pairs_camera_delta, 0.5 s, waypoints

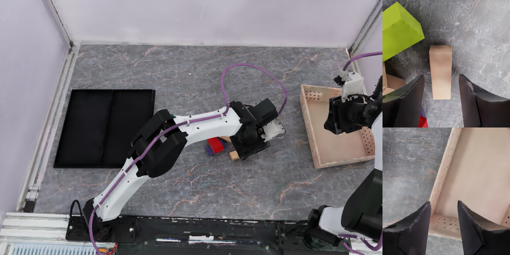R 412 -15 917, -24 -13 96, 94 -28 20, 34. L 167 80 1026, 30 38 88, 36 81 -47, 41. Camera 955, -1 -50 -87

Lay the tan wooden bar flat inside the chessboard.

R: position x=+0 y=+0 z=+0 grip=+1 | L: position x=+7 y=-2 z=+5 rotation rx=+0.9 ry=+1.2 rz=-0.8 grip=+1
